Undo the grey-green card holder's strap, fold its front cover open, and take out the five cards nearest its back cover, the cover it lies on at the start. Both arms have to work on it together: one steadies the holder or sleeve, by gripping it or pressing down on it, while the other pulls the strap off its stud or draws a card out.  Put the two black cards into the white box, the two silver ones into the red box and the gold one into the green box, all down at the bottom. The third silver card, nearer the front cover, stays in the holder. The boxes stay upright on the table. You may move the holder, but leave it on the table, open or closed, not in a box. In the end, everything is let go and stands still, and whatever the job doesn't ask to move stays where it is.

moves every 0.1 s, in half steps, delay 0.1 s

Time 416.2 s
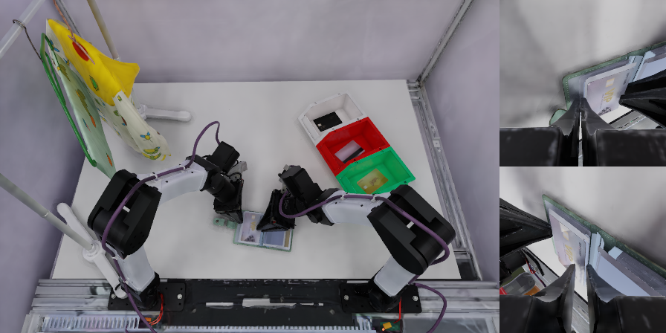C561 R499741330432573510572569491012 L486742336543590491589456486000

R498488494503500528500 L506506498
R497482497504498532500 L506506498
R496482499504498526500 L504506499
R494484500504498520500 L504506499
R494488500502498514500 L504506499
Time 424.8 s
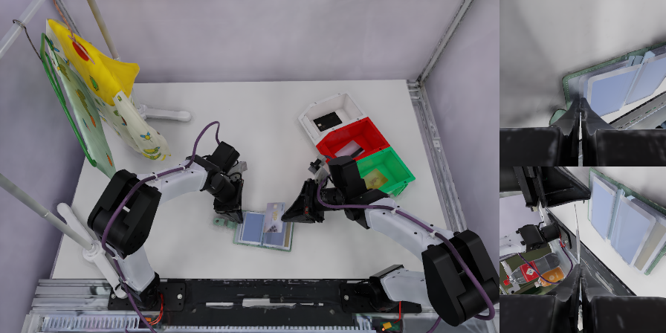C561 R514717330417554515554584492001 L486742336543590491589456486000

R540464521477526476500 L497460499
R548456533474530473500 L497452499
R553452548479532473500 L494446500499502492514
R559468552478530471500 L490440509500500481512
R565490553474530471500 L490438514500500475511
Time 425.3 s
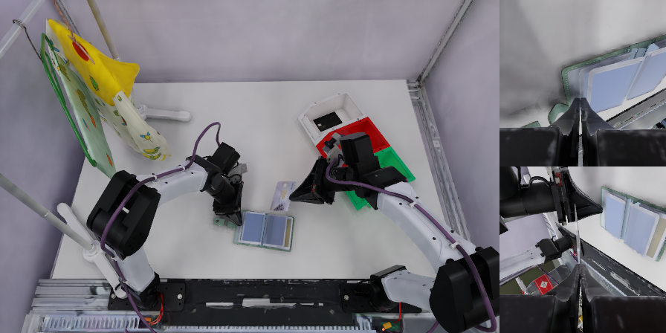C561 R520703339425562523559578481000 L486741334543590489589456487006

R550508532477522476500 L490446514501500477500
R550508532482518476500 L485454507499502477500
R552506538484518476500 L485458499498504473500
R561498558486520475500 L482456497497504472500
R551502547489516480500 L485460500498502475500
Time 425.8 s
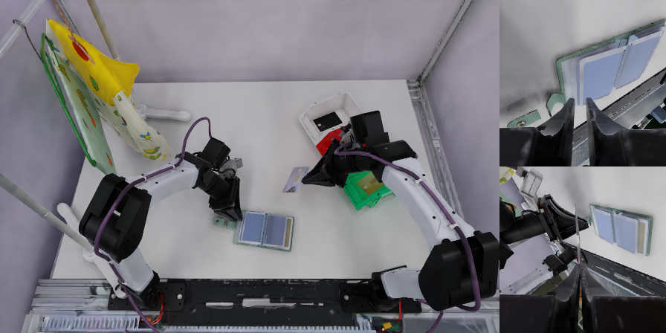C561 R528700349436572525563569465000 L484736335553584488584446488012

R553508540489516478500 L489456504502504474500
R555510539487514479500 L488456502502504472500
R562506556486518477500 L484454503500502468500
R552508544489514480500 L487458504502502472500
R555514541489516478500 L493462504503502478500
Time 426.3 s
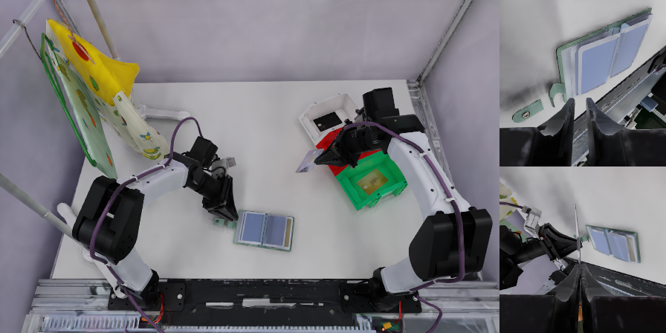C561 R538699361445579527565561455000 L482733335562577486577437491012

R557516539487516479500 L499468503505504484500
R566514554486518477500 L501470504506504487500
R555516541489514480500 L498472507507502489500
R558520536488514481500 L498472507507502489500
R561522533485516480500 L498474507506502492500
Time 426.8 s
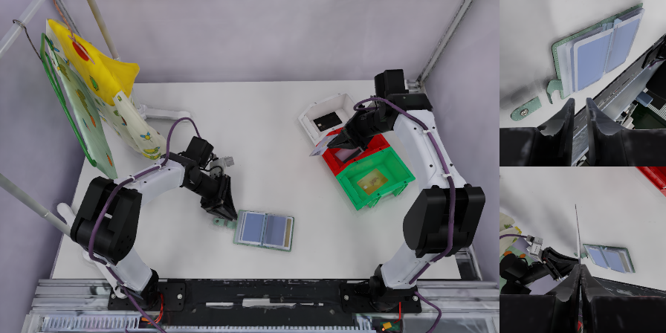C561 R548699372454584528565554446000 L482731335566574486574433490012

R570520549487518479500 L497484503
R558520536489514480500 L498492501
R561526533488514481500
R561524533485514480500
R565522544487516479500
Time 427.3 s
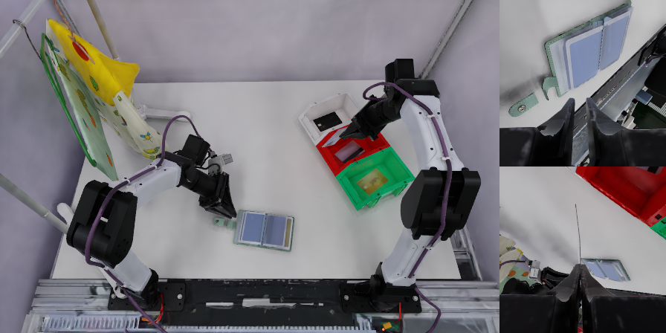C561 R557701381462588528564546438000 L482729335568572487571431488012

R557524534488514481500 L501498504
R555526520486514483500 L502498506
R546520512486512483500 L502498506
R543516516489512485500 L502498506
R538516515489510487500 L501500504
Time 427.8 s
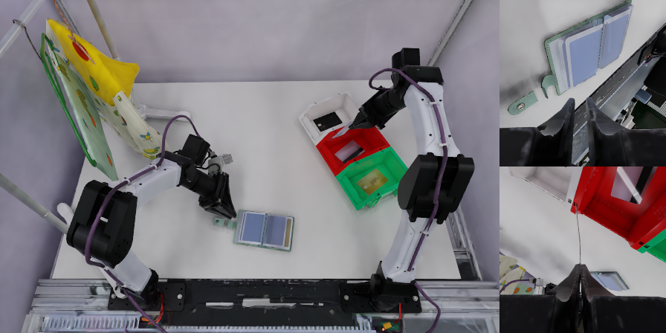C561 R566703390470592527562540433000 L482728335568572486571431488012

R534518508489510487500
R530516503490508489500
R528516502490508489500
R526514502491508490500
R527514504491508490500
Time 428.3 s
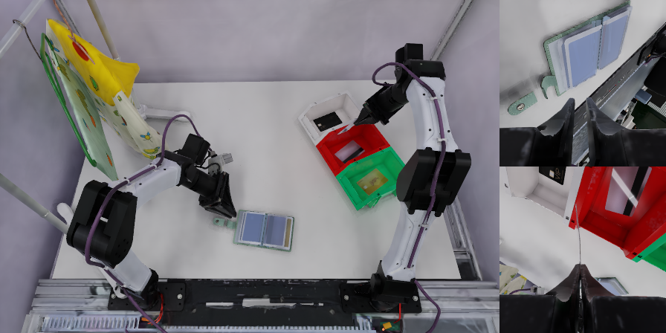C561 R570705393474593526562537430000 L482728335568572487571431488012

R526514502491508490500
R520512498491508490500
R517512493491506492500
R511510490491506492500
R512510492494506494500
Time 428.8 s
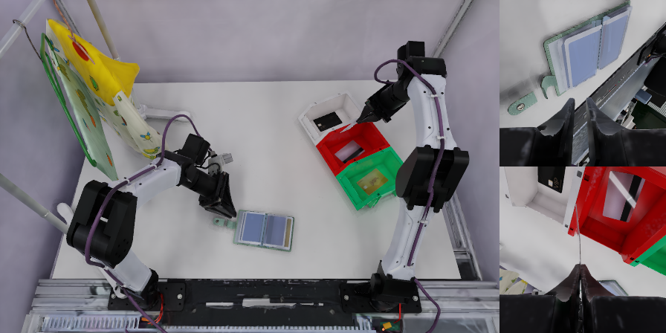C561 R572705395476594525561535429000 L482728335568572487571431488012

R512510492494506494500
R510510493494506494500
R508508493494506494500
R506508494494504496500
R503506495
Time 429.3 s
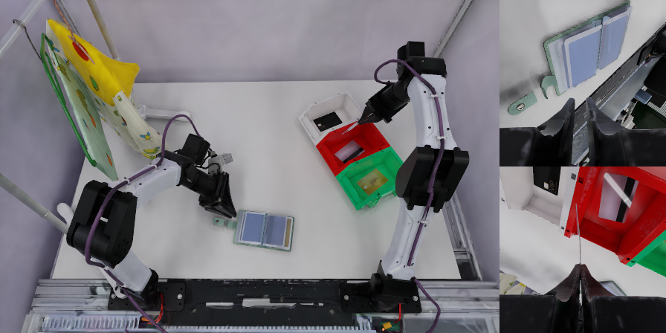C561 R573706394478595524561532428000 L482728335568572487571431488012

R499504498
hold
hold
hold
hold
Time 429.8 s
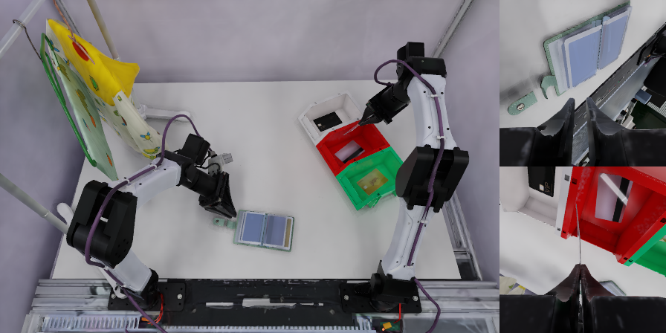C561 R574706393480595523560530426000 L482728335568572487571431488012

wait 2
R498528501
R498558501
R498564501
R498554507508500499500
R500530521518500498500
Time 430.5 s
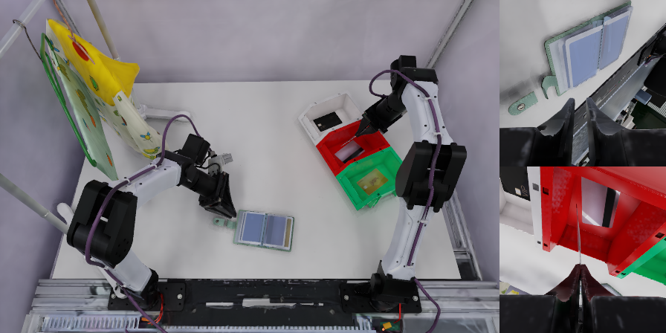C561 R573718391479597515560525424000 L482728335568572487571431488012

R500526521518500498500
R502514518518500498500
R500500521518500498500
R502494518518500498500
R500492515516500499500
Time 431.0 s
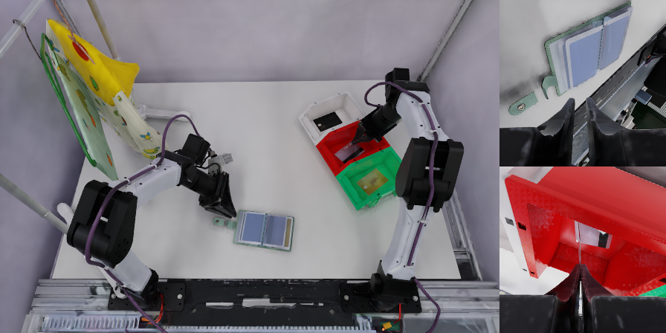C561 R573728391479596516560526424000 L482728335568572487571431488012

R501492510515500500500
R501488510515500500500
R501486510515500500500
R501488508512500498500
R500492506510500499500
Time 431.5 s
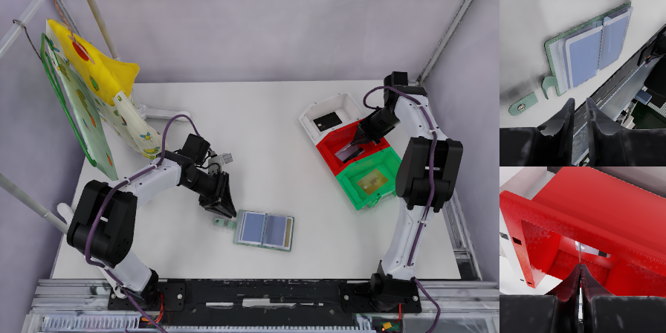C561 R573731392479596518560528425000 L482728335568572487571431488012

R500490506510500499522
R501490504508500499522
R501488502508500499519
R501484504508500499500
R499482504508500499500
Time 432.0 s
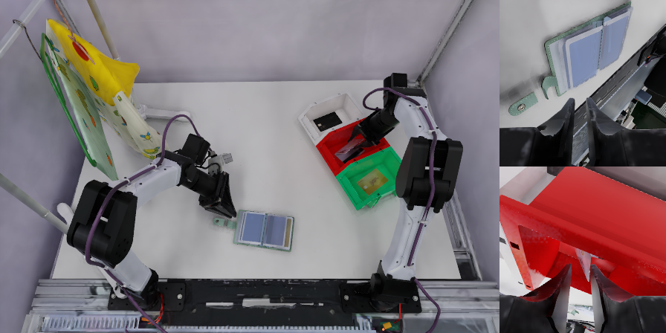C561 R573732392478596519560528425021 L482728335568572487571431488012

R499482504508500499500
R499480504508500499500
R501480504508500498500
R501480504508500498500
R501486504
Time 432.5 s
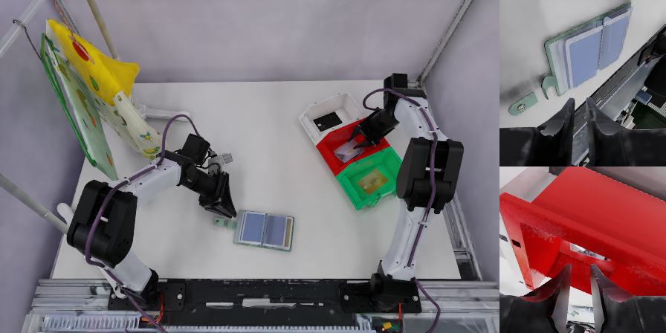C561 R573731393479595521560530426021 L482728335568572487571431488012

hold
R502506499
R501508497
R499508498
R499508498
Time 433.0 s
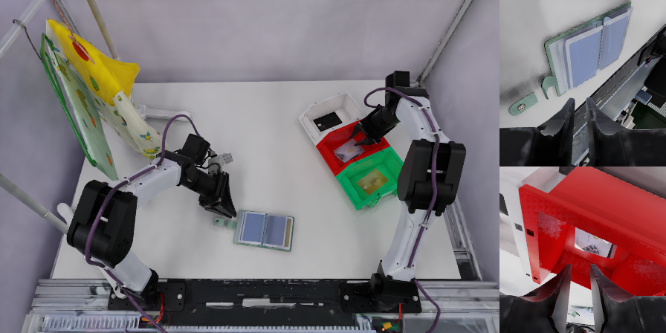C561 R573729393480595524560532427021 L482728335568572487571431488012

R499508498
R499508498
R499506498
R499506498
R500506500
R500506500
R500504500
R500504500
R500504500
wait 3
R500504500
R503460497
R506414492
R498378482498496501478
R490358470500492500478
R473392435496484501487
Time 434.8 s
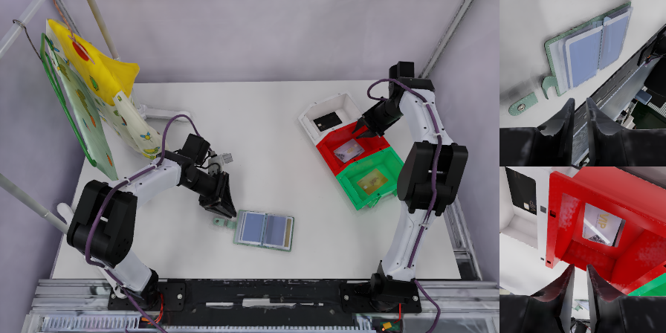C561 R574719395480595525560532427007 L482728335568572487571431488012

R458424408494476502500
R447440395496470501500
R437446394501464502500
R433450402505462503500
R436460405505462503500
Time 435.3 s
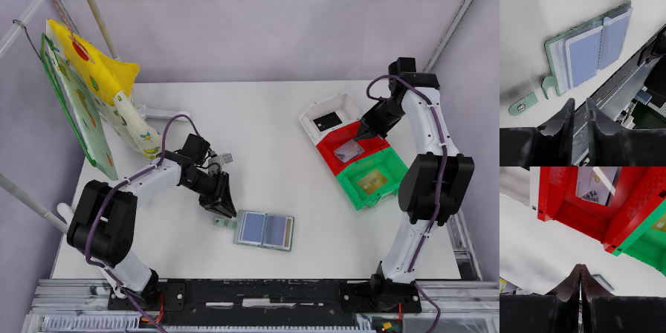C561 R568710382478596519568529432000 L482728335568572487571431488012

R436468407505464503500
R435474410505464503500
R433476410506464504500
R431478415508464504500
R431482421510466505500
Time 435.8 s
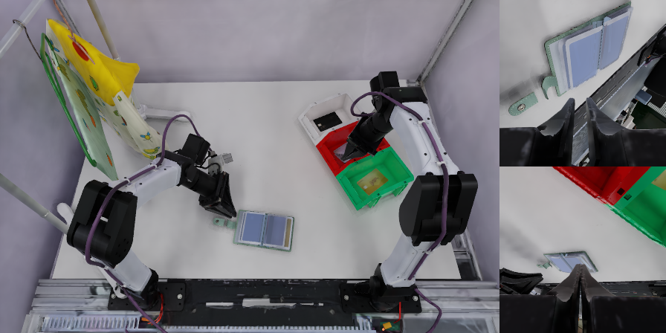C561 R556708365475596512579527446000 L482728335568572487571431488012

R430486426510468505500
R428494433511470507500
R425498438511472507500
R422502441511474507500
R420506446509476508500
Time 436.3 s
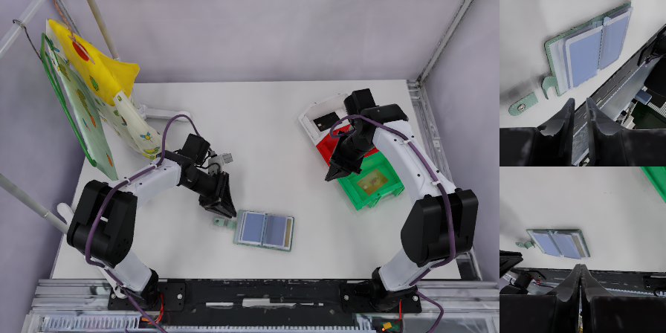C561 R544710351473596507588528461000 L482728335568572487571431488012

R419508450509480510500
R420510454509482510500
R419512457509484510500
R418512459509486510500
R439504473509492510500
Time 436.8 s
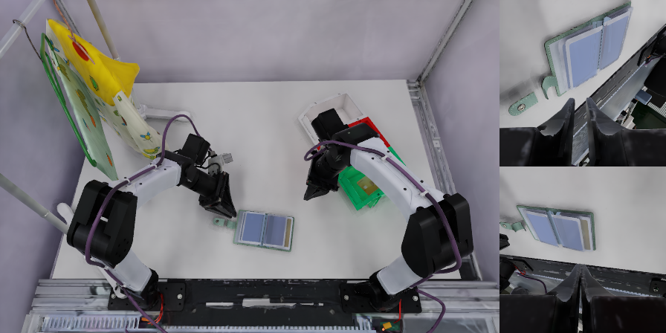C561 R529715340471596503592529475000 L482728335568572487571431488012

R441508475509492508500
R438512476509492508500
R449508479508492506500
R442518477508492506500
R441528479506494506500
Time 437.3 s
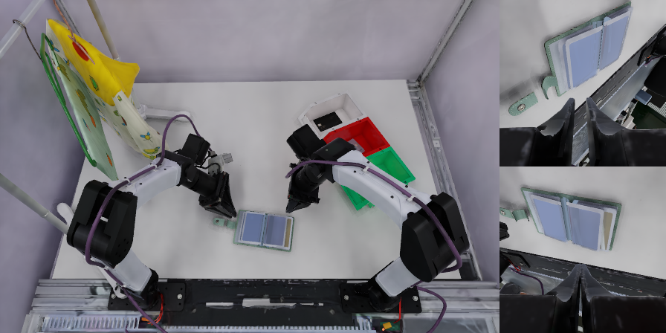C561 R518719334468595503593532483000 L482728335568572487571431488012

R453526486506496504500
R451536484503496503500
R458538493
R458542493503498503500
R467532494
